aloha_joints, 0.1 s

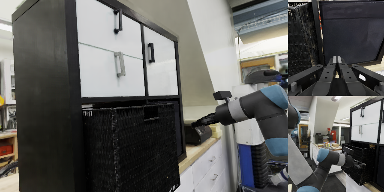R joints -218 -74 131 -217 -67 -8, 601 -169 266, 93 -21 -32, -22 -97 -1, 1. Camera 376 524 370, 56 -83 4, -83 -56 -7
[-3.796, -1.289, 2.281, -3.780, -1.163, -0.141, 0.02]

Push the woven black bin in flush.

[-3.592, -1.331, 2.362, -3.844, -1.259, -0.105, 0.00]
